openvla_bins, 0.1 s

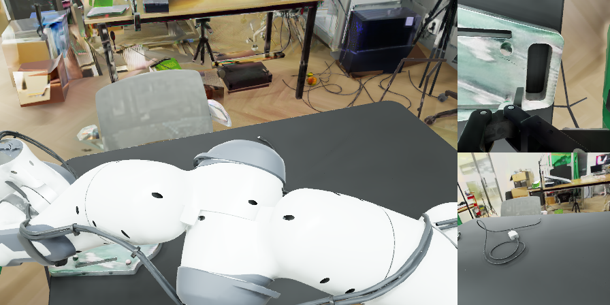R -443 217 885, -14 64 76, -96 11 -27, 88. Camera 822, 0 -76 -66

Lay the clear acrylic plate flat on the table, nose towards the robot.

128 127 129 128 128 128 255
